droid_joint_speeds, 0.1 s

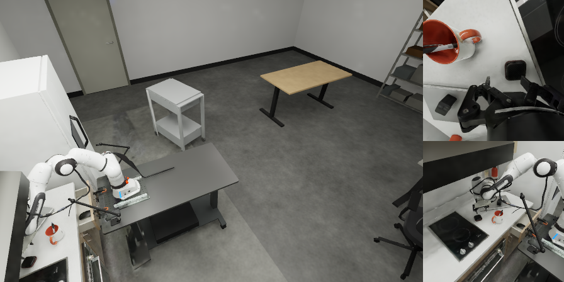R joints 9 42 21 -90 -21 126 67, 626 292 76, -1 -6 -100, 47 88 -6, 82. Camera -183 1389 1584, -33 -68 -65, -90 44 0

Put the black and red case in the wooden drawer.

[-0.27, 0.14, 0.48, 0.11, -0.35, -0.01, 0.06, 0.00]
